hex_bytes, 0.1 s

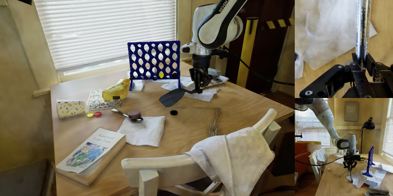R 205 394 772, -2 100 1, 38 1 -92, 19. Camera 451, -3 48 88, 100 7 0

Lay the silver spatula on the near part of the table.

88985980380A7F9716FFD
